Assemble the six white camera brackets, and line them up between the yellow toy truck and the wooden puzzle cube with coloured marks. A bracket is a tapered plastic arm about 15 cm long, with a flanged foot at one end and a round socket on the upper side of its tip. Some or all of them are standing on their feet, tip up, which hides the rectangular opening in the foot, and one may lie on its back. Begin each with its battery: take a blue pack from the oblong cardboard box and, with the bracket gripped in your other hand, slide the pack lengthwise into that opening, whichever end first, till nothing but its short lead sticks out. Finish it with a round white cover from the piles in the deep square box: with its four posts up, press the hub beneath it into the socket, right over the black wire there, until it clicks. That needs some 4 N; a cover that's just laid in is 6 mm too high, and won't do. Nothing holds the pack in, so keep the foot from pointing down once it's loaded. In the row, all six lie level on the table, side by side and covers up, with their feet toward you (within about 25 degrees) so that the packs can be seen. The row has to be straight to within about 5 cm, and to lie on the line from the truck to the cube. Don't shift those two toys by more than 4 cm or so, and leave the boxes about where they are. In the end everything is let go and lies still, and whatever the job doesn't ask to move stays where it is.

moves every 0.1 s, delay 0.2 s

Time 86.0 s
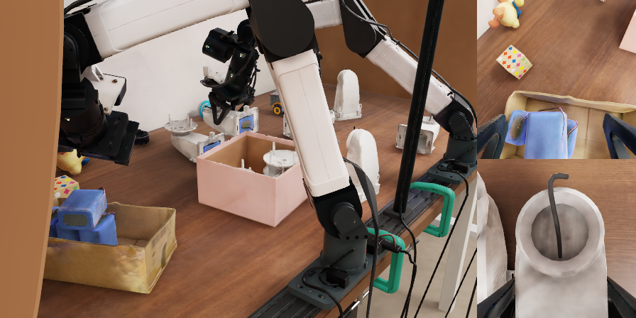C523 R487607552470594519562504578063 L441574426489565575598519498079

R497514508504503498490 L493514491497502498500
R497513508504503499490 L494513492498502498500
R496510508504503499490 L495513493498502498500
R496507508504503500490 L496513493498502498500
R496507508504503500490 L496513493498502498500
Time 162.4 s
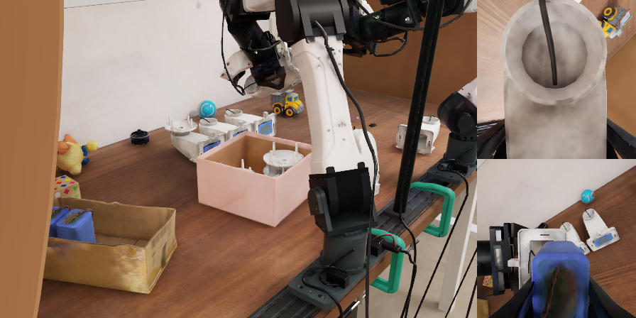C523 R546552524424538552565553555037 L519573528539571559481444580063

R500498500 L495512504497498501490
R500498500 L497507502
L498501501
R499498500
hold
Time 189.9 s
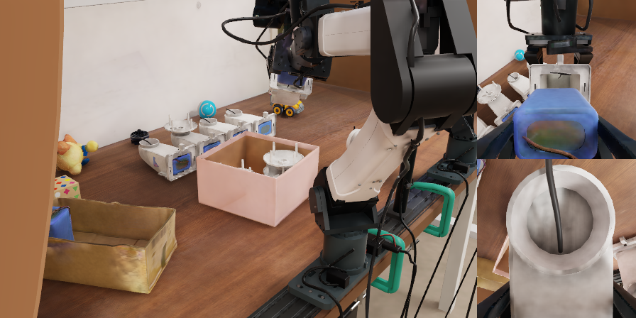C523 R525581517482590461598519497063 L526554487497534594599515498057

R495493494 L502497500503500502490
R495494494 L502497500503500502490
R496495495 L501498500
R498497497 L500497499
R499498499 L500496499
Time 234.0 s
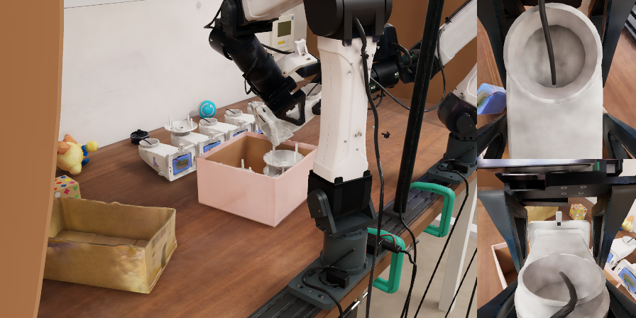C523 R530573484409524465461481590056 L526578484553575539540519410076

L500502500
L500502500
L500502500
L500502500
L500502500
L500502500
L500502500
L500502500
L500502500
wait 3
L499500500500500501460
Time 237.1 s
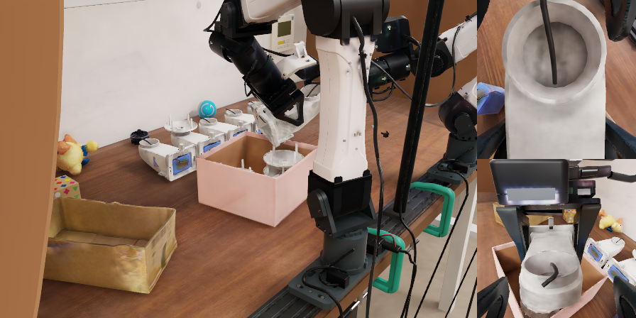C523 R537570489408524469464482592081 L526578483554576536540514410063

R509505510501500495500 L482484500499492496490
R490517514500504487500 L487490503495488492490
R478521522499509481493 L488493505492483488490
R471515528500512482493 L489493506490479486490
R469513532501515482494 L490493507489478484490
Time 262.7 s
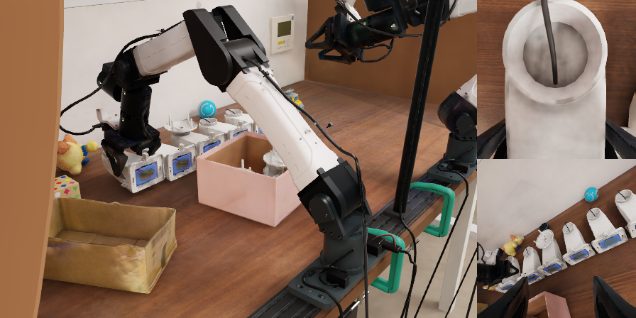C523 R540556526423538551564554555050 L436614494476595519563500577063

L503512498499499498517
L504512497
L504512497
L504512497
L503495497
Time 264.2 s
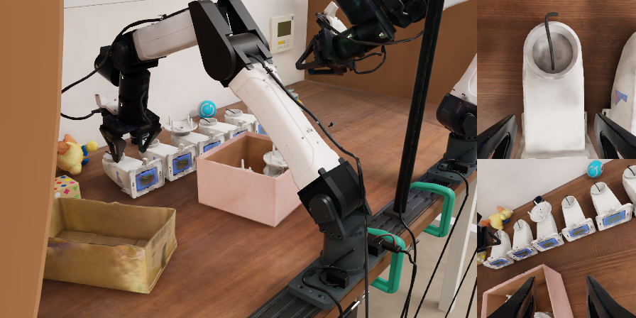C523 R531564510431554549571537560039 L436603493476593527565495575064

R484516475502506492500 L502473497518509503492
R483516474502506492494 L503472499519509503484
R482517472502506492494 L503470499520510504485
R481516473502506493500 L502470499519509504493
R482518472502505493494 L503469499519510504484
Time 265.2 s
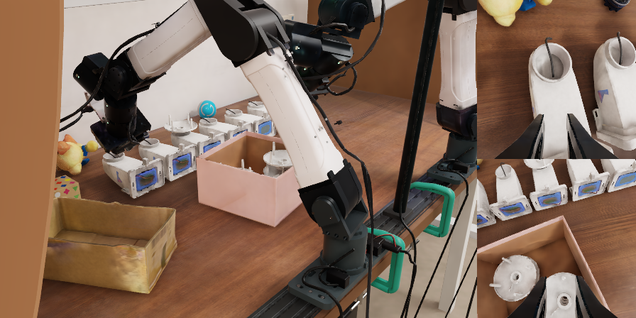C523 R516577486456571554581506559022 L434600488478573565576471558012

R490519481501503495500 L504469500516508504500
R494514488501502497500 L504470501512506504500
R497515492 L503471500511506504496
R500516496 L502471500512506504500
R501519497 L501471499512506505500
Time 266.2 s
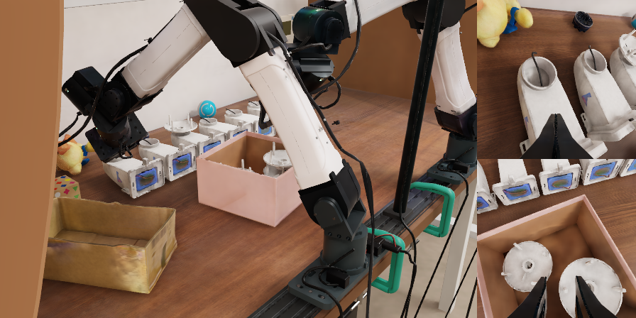C523 R511584479461574555582502557022 L435597488484556581582461542000

R505520500503501497500 L502475499507504504500
R505518500503501497500 L502475499506503503500
R505517500503501497500 L501476499505502504500
R505516500503501498500 L500477499505502504500
R505516501503501498500 L500477499504502504500
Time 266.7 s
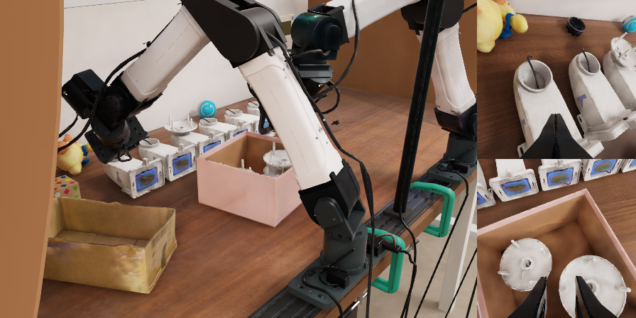C523 R511585478461574555582501557022 L435596488486552584583460539000

R504513501502501498500 L499479499504502504500
R502507502 L500485500502501503500
R500502502 L500494500
hold
hold
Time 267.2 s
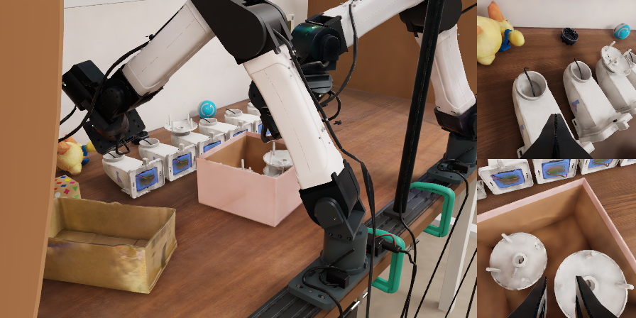C523 R512589478463574556583498556022 L435590487485548586585461536000

hold
hold
R501507501500499501500
R501513501500498501500
R504515502501497500500
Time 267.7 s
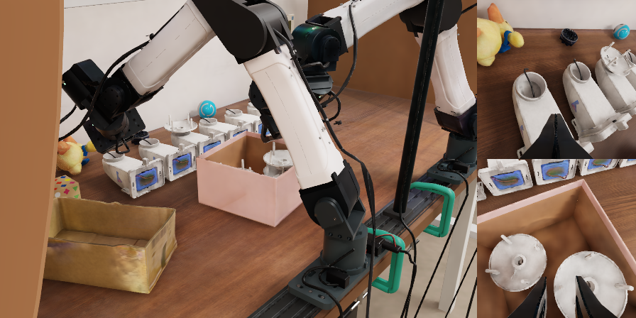C523 R512590478462574556583499556022 L435590487485548586585462536000

R502505501
R502502501
R499500499
R500501500
R500502499
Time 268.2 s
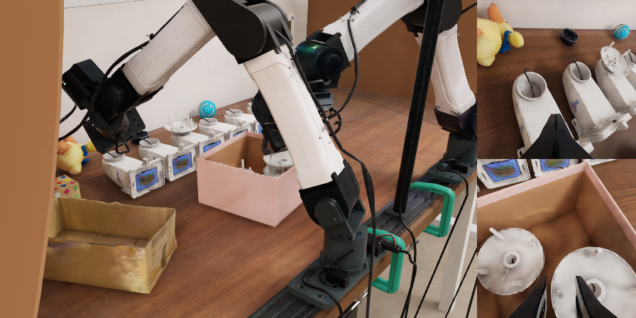C523 R513597479462573556582499557022 L435590487485548586585462536000

R500502499
R500503499
R500505499
R501504500
R501502500
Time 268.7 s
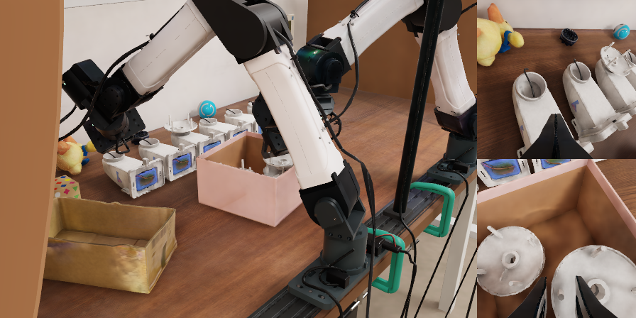C523 R513599479461573556582501557022 L435590487485548586585462536000

hold
hold
hold
R500500499500499499492
R500500499500499499492
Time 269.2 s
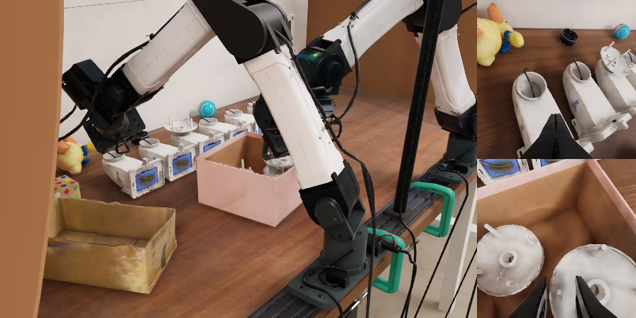C523 R513599479461573556582500557022 L435590487485548586585462536000

hold
hold
hold
hold
R499500499499500500486
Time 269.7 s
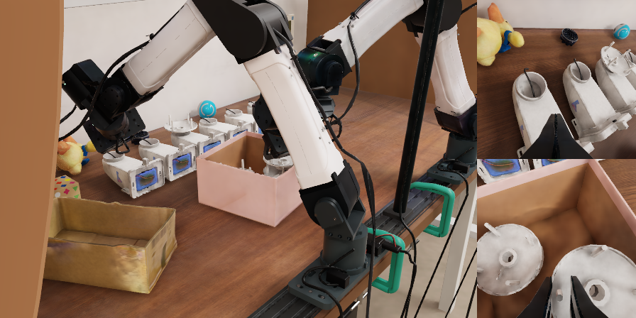C523 R513599479461573556581499558014 L435590487485548586585462536000

R499500499499500500486
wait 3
R498490499499500501497
R496481498499500502497
R490469497
R486459498499501502497
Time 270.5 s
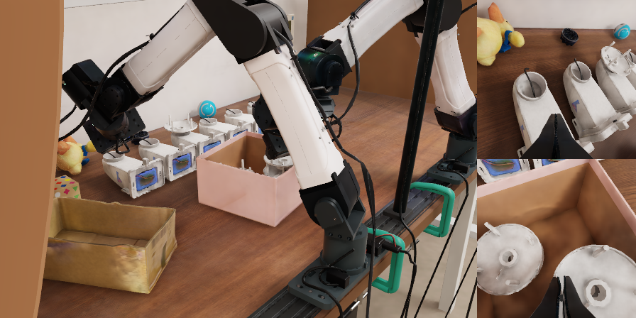C523 R513599479461574556581499558004 L435590487485549586585462536000

R485453500
R486453504
R490468505
R490472513500498501497
R490471521501496500497
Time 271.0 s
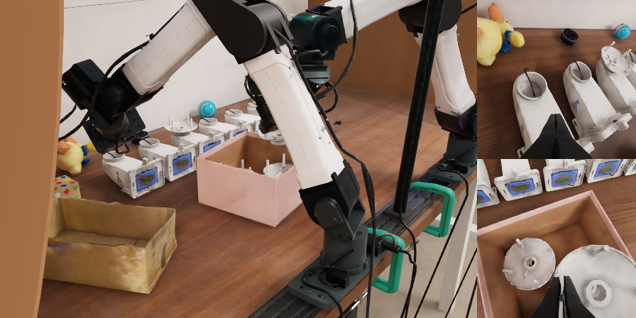C523 R509582477460574555581500559004 L435590487485549586585462536000

R488476534501489500497
R485477541500483502497
R495480535502485500497
R498485535504481497497
R494492535503478498497
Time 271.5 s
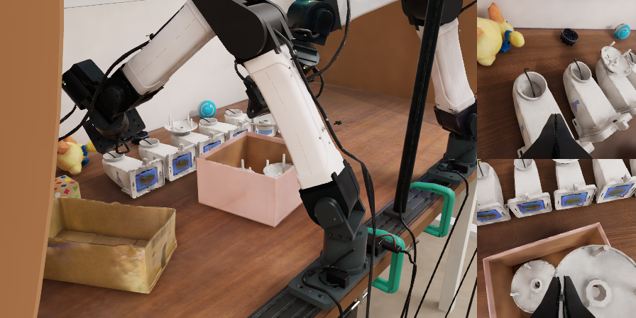C523 R503578489453573550574502567004 L435590487485549586585462536000

R498494528503481497497
R500492529503483496497 L511500510
R497491524502483498497 L522501520
R495491525501481499497 L532502527
R498490521501486500497 L530502521
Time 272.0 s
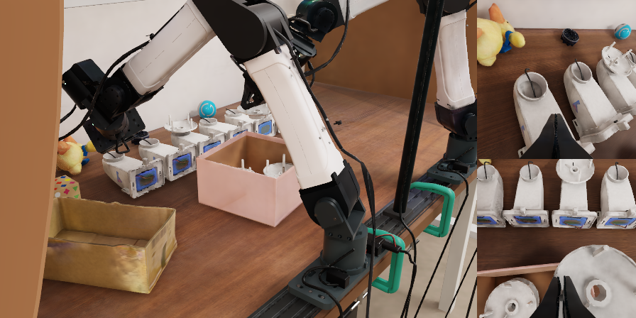C523 R499579499445573540558499581004 L436590489484548586586463536000

R498490520501485500497 L529500519500498497500
R496489521500484501497 L529499520500497498500
R495489525500482502497 L534501523500497498500
R498488520500486502497 L528501519
R497488517500484502497 L527502517500497498500
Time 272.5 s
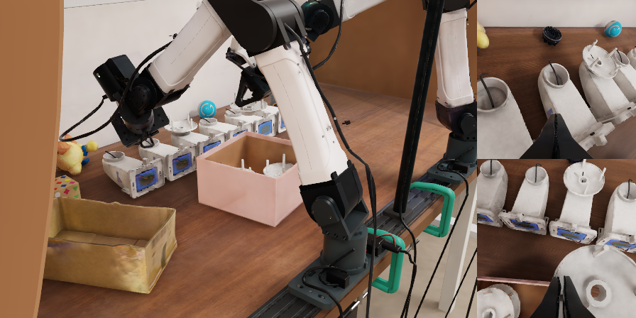C523 R496581510440574531544498590004 L448591500486548587586463535000

R495488518499483503497 L528501518500497498500
R493488523499482503497 L533501522500497498500
R497489518500486502497 L527500517
R494490515500484503497 L526501516499497498500
R490490517500483503497 L527501518499496499500
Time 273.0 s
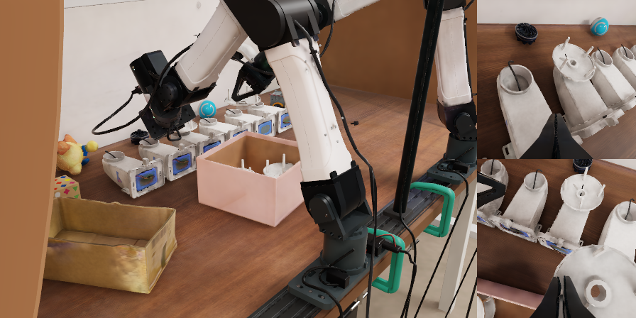C523 R494581520437575521529498596004 L460592511487548587586463534000

R488491522500481503497 L531500523500496500500
R489491518500485503497 L526500516
R489491516499484503497 L524501515500497499500
R488491517499483503497 L526502517500496499500
R486491523499482504497 L530502522500496499500
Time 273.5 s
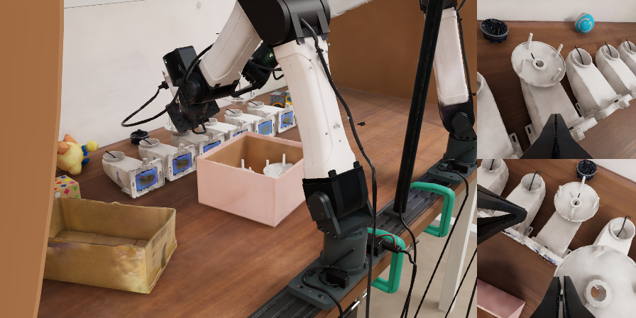C523 R492581527434575510512497599004 L471592519487549586586463534000

R490491518500485504497 L525503516500497498500
R490491516500484504497 L522505516499496498500
R490490517499483503497 L523505519500496499500
R487490523499481504497 L527506525500496499500
R491490519500485505497 L521506521
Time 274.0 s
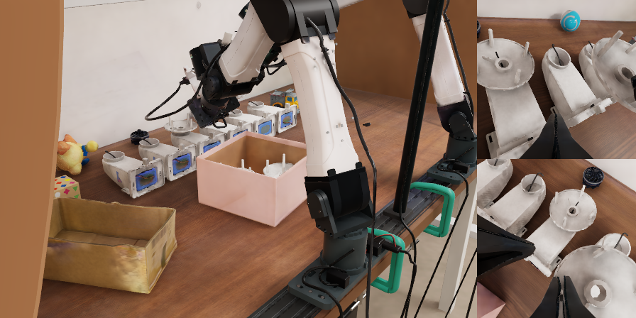C523 R488582536434575498495498600004 L482592527486548586586463535000

R489491521500482505497 L516519519499496499500
R487491526500479504497 L513530519499496499500
R486490522500482506497 L509530514498496499500
R487500520500485507497 L507523507498497498500
R487505512500488506497 L500510503500497499500
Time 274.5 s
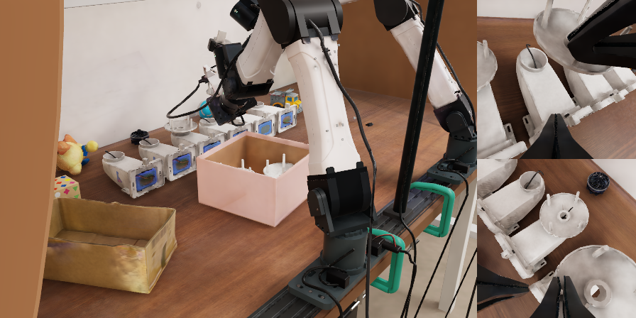C523 R484584547436576485477499597004 L492596536486548586586463534000

R486506509499490505497 L498505502
R490509505498493504497 L499507501
R492506505499495504497 L499507501
R493503506499497504497 L499507501
R492500506499498505497 L500508500
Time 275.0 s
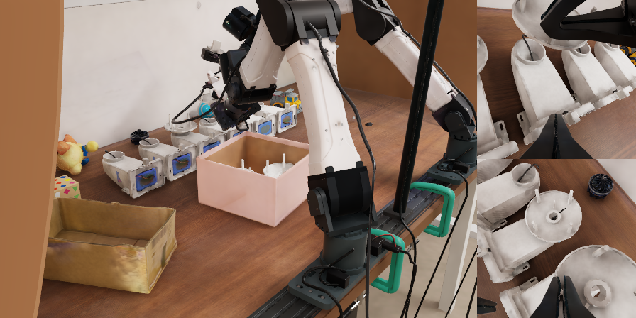C523 R480591550438575479467499594004 L492597536485548587586463536000

R492498506499499505497 L501507500
R494498505499499505497 L501504500
R494498505498499504497 L501502500
R495499504498499503497
R495501504498499503497
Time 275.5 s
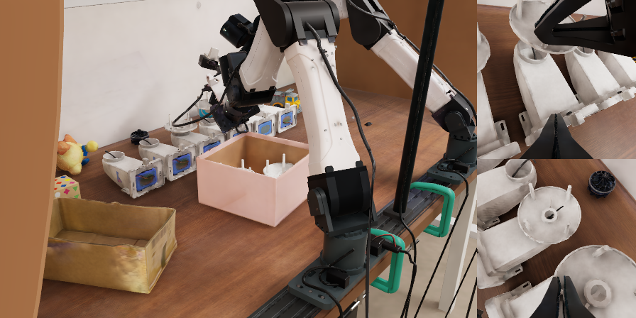C523 R478594551436574479466497594004 L491598537484548586585462537000

R496498504498499503497
R497493504498499504497
R497490504499499504497
R497489503499499504497
R497489504499500504497
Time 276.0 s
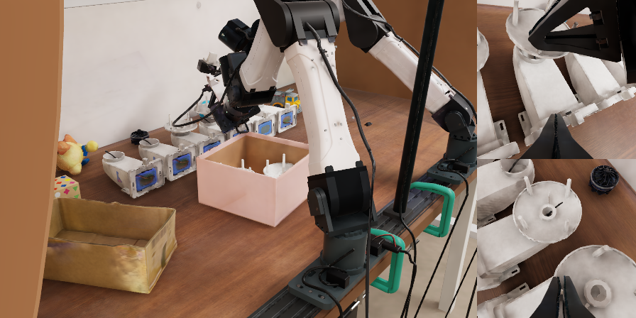C523 R477597551437575478466498594004 L491599537484548586585462537000

R497489504499500504497
R498491504499500504497
R499493503499500503497
R500495501
R500496499
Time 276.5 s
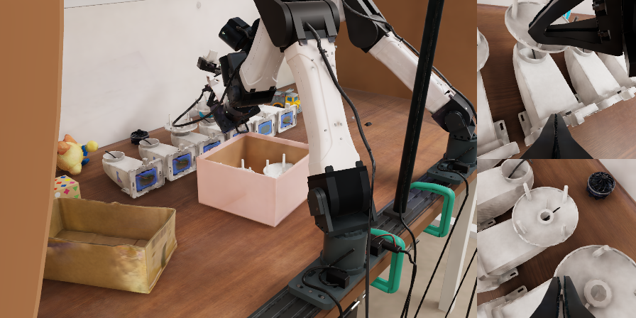C523 R477596552435573478465498594004 L491599537484548586585462537000

R500497499
R500497499
R500497500
R500497500
R500498500
R500497500
R500498500
R500498500
R500498500
R500498500
R500498500
R498500499
R496502498
R496503498
R497503499
R498503500
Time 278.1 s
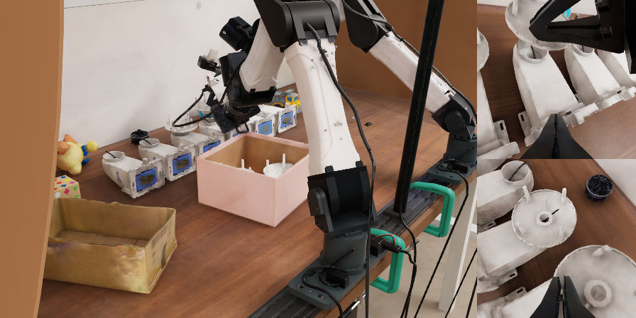C523 R476595552434572477465498594004 L491599537484548586585462537000

R498504500
R498504499
R498504500
R498504499
R499504499
R499505499
R499506499
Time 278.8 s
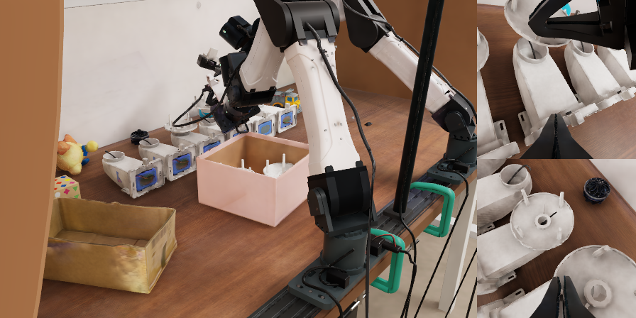C523 R476595553434572478466497594004 L491599537484548586585462537000

R499505499
R500507498
R501506498
R501504499
R501504500
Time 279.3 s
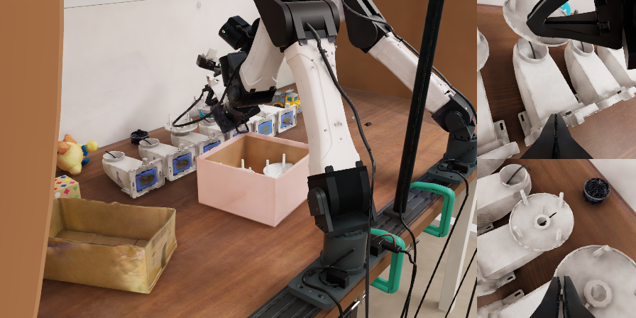C523 R476595552434572478466497594004 L491599537484548586585462537000

R501503500
R501503500
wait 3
R501507499499500498497 L501500502
R500513498498500497497 L502500505
R500515498498500497497 L502502505
R500512498498500497497 L501502505500500500500
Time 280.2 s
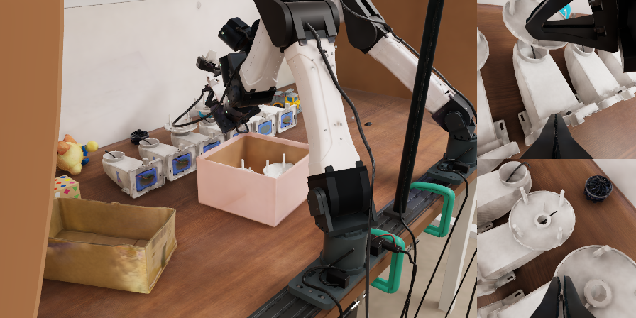C523 R476597552435573478466498594004 L492599537484549586585462537000

R500505498 L499501504500500500500
R500502499 L498501504
R500502500 L498501504500500500500
R500502500 L498502503
R500502499 L498501503500500500500
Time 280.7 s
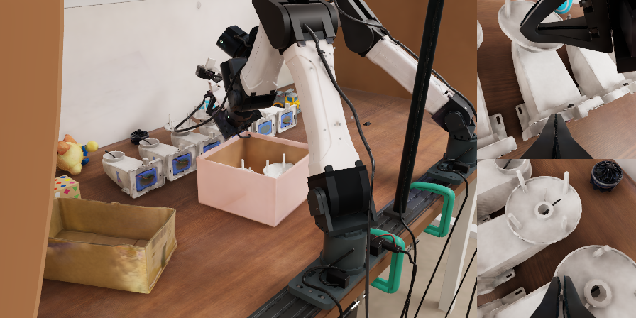C523 R476601552437574476466501594004 L492603537485551585585463537000

R500502500 L498505503499500499500
R503512498498500497497 L501522495494499497500
R506522497497500494497 L503540488489499496500
R512540494495501490497 L506556480485499494500
R519558491493501485497 L509572473481499493500
R527575488491502481497 L513586464477499491500
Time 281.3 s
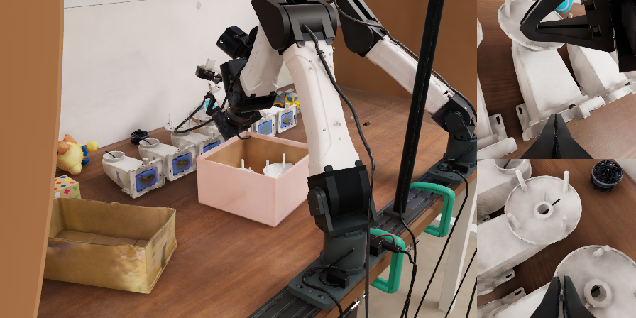C523 R476602552437574476466501594004 L492603537485551585585463537000

R534591485489502477497 L517601455472499489500
R541600482488502473497 L517603452471499489500
R547612479487503469497 L518603449470499489500
R546610479488503470497 L518601450470499489500
R546607480488503470497 L518601450471499489500
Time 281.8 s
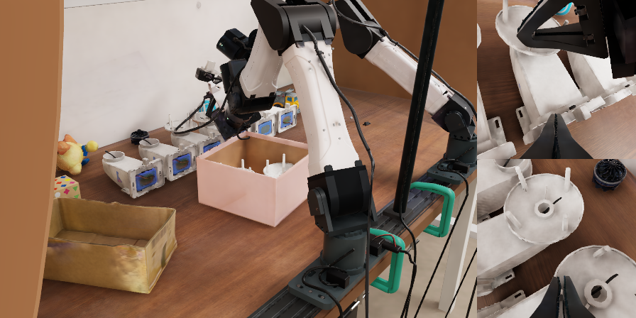C523 R476603552437573474465502594004 L492603537485549586585462537000

R546604480489503471497 L517600450471499489500
R545603480489503471497 L518601450470499489500
R546604480489503471497 L518601449470499489500
R546604480489503471497 L518600450471499489500
R536586484491503476497 L516593454473499490500
R527568489493502480497 L514585459475499491500
R520552492495502485497 L511569468479499492500
R513536495497502489497 L507553477484499494500
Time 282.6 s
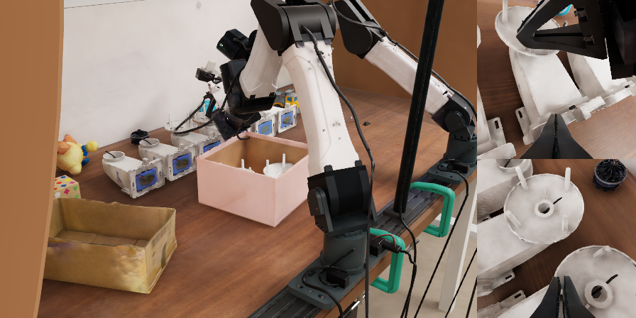C523 R476603552437573474465503593004 L492603538485549586585462536000

R508521497499501493497 L505541484488499496500
R503505499501501497497 L503529490491499497500
R501502500501501498497 L501519494494499498500
R501499500501501498497 L500508498496499499500
L500509497496499499500
L500510497496499499500
L500511497496499499500
L500511496496499499500
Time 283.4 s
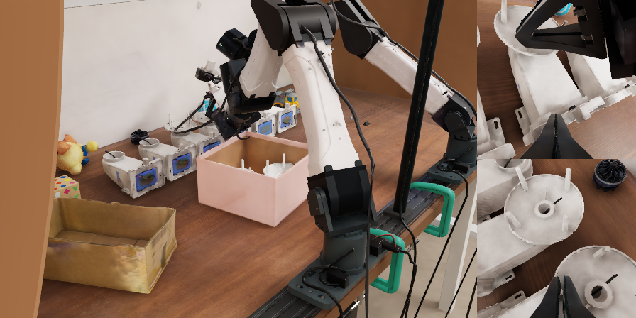C523 R476603551437573474465502594004 L492603538485549586585462536000

L500511496496499499500
L500511496496499498500
L500510497496499499500
L500509497497499499500
L500509497497499499500
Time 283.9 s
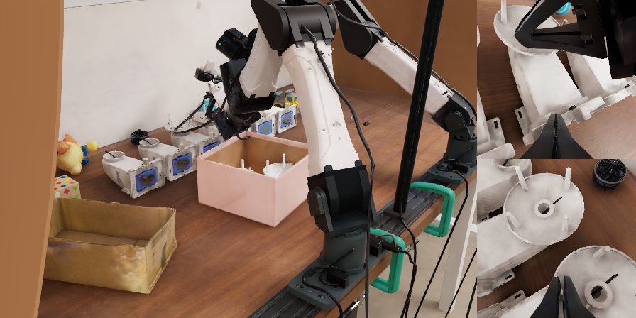C523 R476603551437574475465502594004 L492603538485550585585462537000

L500509497497499499500
L500509497
L500509497
L500508497
L500509497
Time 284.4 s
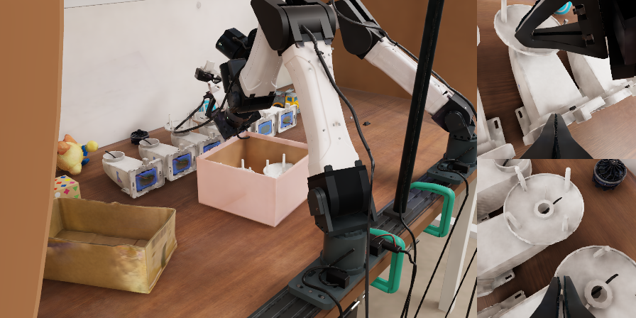C523 R476603551437574475465502594004 L492603538485550585585462537000

L500509497
L500509497
L500509497
R500500500500500500520 L499504499499499500500
R500500500500500500520 L499499500
R499491500501500502513 L498486501502500501500
R498481500502499504500 L498473502505500502500
R499472499502499505500 L501462495504503504514
R501461498503499506500 L503452488503506506506
R504455495502501507500 L507447478502511508500
